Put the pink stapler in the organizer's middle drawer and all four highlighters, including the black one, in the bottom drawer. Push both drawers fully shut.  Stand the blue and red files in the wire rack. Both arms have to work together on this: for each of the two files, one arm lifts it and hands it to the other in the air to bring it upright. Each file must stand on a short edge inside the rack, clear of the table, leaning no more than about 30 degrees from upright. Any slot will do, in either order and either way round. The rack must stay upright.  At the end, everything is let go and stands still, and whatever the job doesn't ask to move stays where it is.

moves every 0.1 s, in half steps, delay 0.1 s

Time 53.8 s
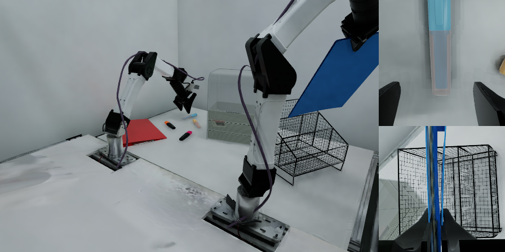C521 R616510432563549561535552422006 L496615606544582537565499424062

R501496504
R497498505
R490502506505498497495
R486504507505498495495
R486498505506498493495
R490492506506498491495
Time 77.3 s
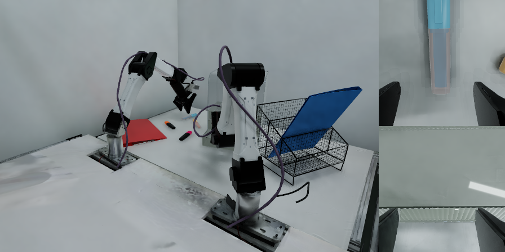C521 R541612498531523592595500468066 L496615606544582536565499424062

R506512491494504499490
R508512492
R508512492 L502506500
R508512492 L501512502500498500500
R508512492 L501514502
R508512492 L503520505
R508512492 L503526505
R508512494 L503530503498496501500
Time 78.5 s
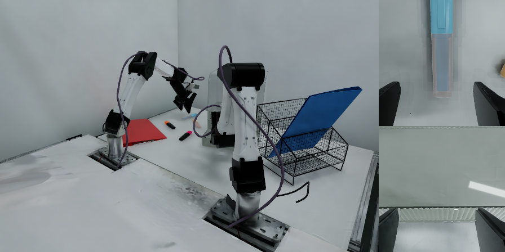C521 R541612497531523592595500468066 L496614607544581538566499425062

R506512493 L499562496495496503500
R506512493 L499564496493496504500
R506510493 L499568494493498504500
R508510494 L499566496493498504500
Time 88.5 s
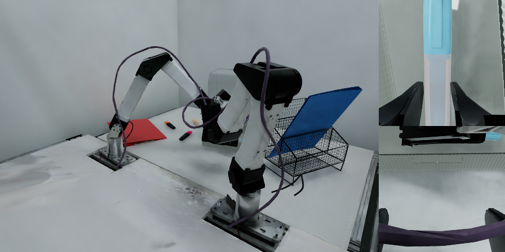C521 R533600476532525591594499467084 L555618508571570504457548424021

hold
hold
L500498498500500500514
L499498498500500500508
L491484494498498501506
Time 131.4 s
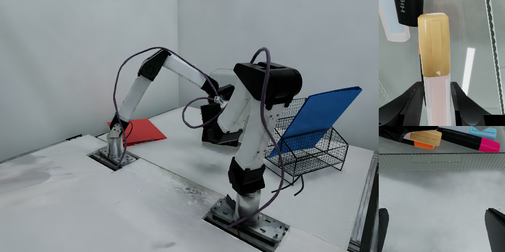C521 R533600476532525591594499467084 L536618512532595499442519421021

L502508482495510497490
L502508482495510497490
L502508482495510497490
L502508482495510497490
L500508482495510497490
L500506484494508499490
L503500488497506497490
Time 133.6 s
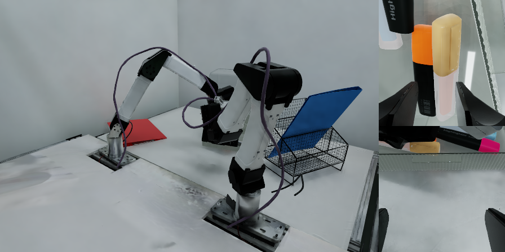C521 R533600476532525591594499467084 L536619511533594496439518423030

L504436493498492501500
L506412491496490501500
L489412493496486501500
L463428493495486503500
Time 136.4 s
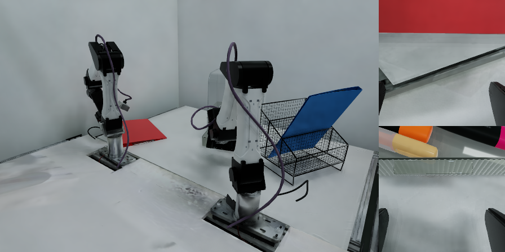C521 R539616488531541586594497467084 L400618530527596513545499411090

R500492516 L510506486496502493500
R500492516 L513506487494502492500
R500492516 L513504487494500492500
R499492514 L514504485494498492500
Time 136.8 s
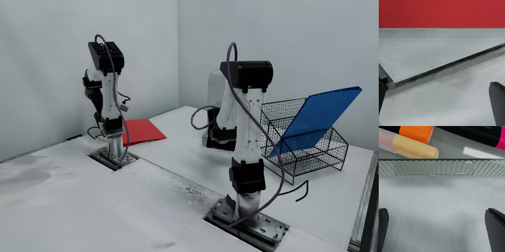C521 R539616489531541586594497467084 L399618530526596513543500410090

R500494508 L514504485494498492500
R499496504 L513502487496498493500
L513502487496498493500
L514504485494498492500
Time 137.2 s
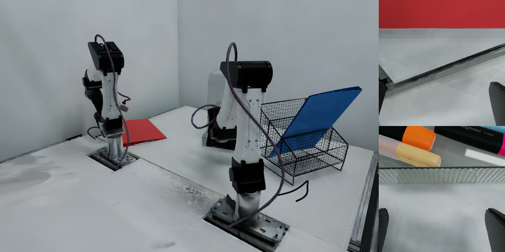C521 R538615490531540586594499467084 L399618530527596513543500410090

L514504485494498492500
L514504485494498492500
L514502485494498492500
L514502485494498492500
L511502486496498493500
L511502488496498493500
L511502486496500493500
L511504486495500495500
L511504486495500495500
L511504486495498495500
L511502488495498495500
L511502488495498495500
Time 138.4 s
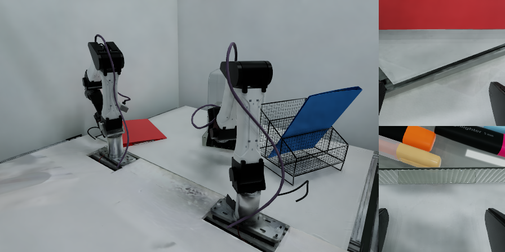C521 R538615490531540586594499467084 L399619530527595513543500410090

L511502488495498495500
L511500488495498495500
L511500488495498495500
L511502488495498495500
L509502490495498495500
L514522491495498495500
L520544494495498495500
L531550499495498495500
L537542509497498495500
L540520522499494498500
L543508529500488498500
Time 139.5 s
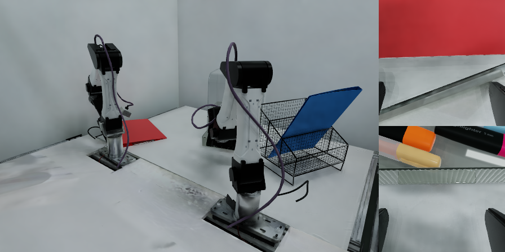C521 R538615490531540586594499467084 L403625529528595510541498409090

L549502528499482498500
L553502527497478495500
L555500527497474495500
L555500527497472497500
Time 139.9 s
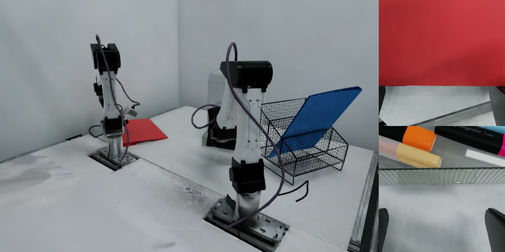C521 R538615490531540586594499467084 L409626535528595512542499409090

L555500529497472497500
L554500533497470497500
L551500537496470499500
L551500543496470499500
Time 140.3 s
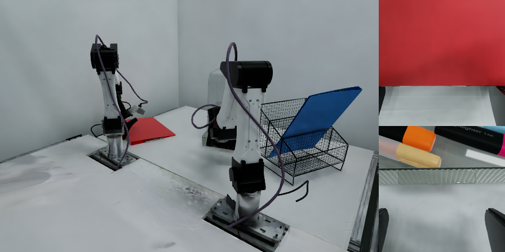C521 R538615490531540586594499467084 L419626539528595513549498413090

L551496553498470501500
L557494563500468500500
L562494570502468500500
L565494575504468501500
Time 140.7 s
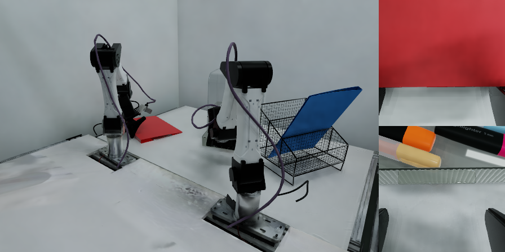C521 R538615490531540586594499467084 L427627544526596513556496417090

L565492581504470499500
L566492585504470499500
L566492587506470499500
L565490589506472499500
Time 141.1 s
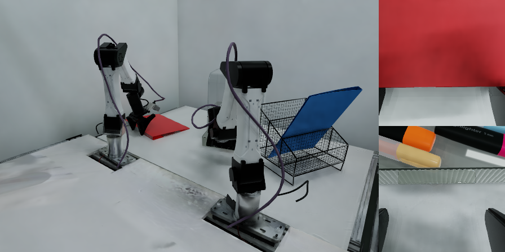C521 R538615490531540586594499467084 L436627553524596514563496423090

L563490589506474499500
L560490592506474499500
L556488591506476499500
L555488589506478499500
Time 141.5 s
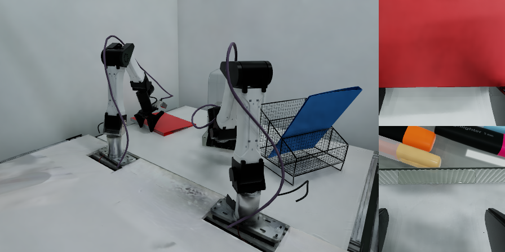C521 R538615490531540586594499467084 L446627564523596516570496428090

L550488586506480501500
L547488581506482501500
L543488578503482503500
L540488573503484503500
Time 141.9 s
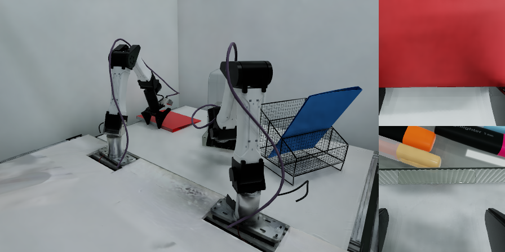C521 R538615490531540586594499467084 L454627576523596519573496432090

L536488572503484503500
L535486570503486503500
L532486565503486505500
L532486565503488503500
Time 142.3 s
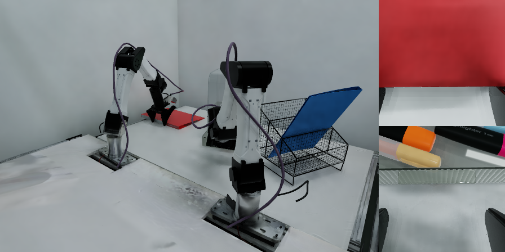C521 R538615490531540586594499467084 L459626585522595520576496435090

L529488558503488505500
L526488555501490504500
R501500504 L523488551501490504500
R504500511 L522488546501490502500
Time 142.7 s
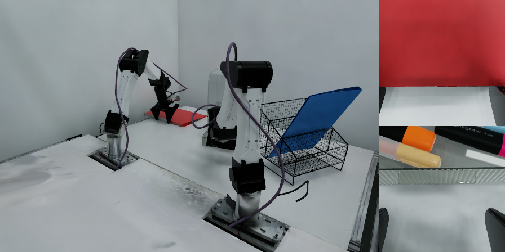C521 R538615490531540586594499467084 L464626593522596520578496437090

R509502525502500499500 L519488541503490503500
R514508536 L517488539503490503500
R518514545503498497500 L515486532503492505500
R519512552503498495500 L512486527503492505500
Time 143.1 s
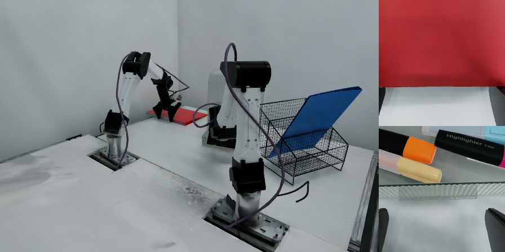C521 R540615494532539587594501466084 L466626598521596520579495438090

R523506561510496492500 L501472513503494505500
R523500569514496491500 L492458500505494503500
R527494576519496490500 L474444504514510503496
R528488581523496489500 L456430510524524504500
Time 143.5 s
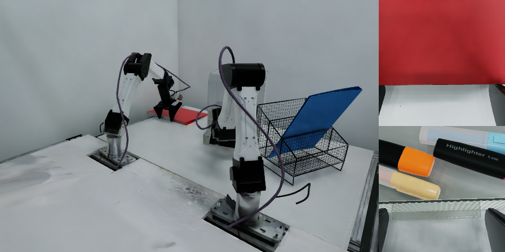C521 R543618503532536588594500466084 L467626599521596519579495439090

R526482574521496489500 L437428532544550504487
R522482565517496490500 L426428563561572502489
R517484551512496493500 L421434590577586504483
R514484544508498494500 L426442604585596506489
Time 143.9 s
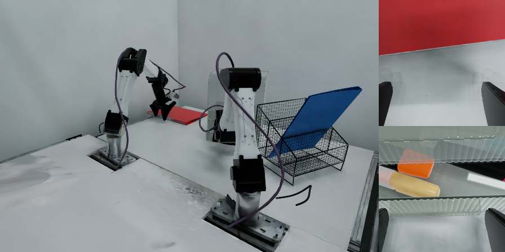C521 R547619513532529590594500466084 L458623598524594525564504424075

R512486536507498496500 L434444604592602509483
R510488529505498495500 L441440603598604513489
R508494518 L446432600605600515487
R506498510 L450424599609598518493
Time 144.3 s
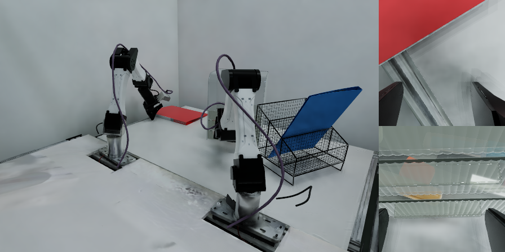C521 R548617518532526591594501466084 L444624607537584540527531409056

R504498507 L455430588606588519495
R503498505 L463432578602582522500
R503498505 L478444560588566519500
R503498505 L489458545572554515500
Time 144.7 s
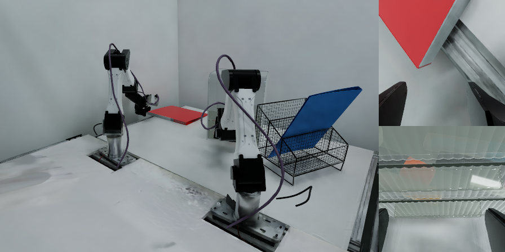C521 R549617518532526591594501467084 L434619616550567555491567426051

R503498505 L501474529551538510500
R503498505 L506482518535528506500
R503498505 L505482514524516504500
R503498505 L504484509516510502500
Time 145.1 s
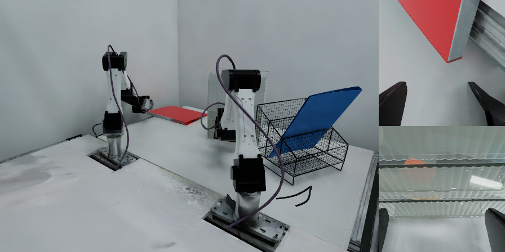C521 R549617518532526591594500467084 L433617620557556560476581447051

R503496503 L501492506510506500500
R503496503 L499496504504502499500
R503494503 L500498502
R503494503
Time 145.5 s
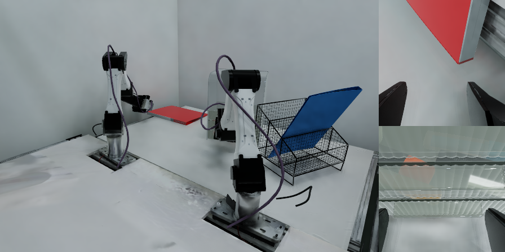C521 R549618518532526591595499467084 L434615621558554560473583451051

R503494503
R503494503
R503494503
R503494503 L502504499
R503494503 L505510497502500500500
R503494503 L507512496
